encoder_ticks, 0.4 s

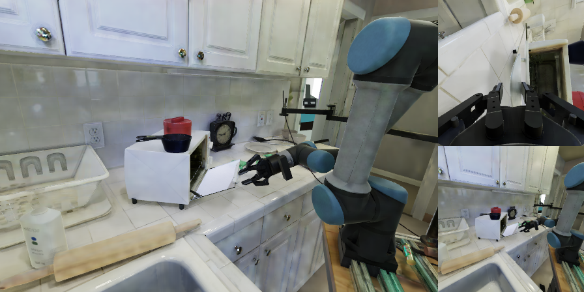R joints -236 -94 155 -144 -22 -180, 438 -2 78, 74 56 -37, 38 11 92, 34. Camera 232 743 440, 38 -88 -30, -91 -41 5
-639,980,3816,408,1797,4,34

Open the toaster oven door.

-684,858,3805,630,1745,-77,34
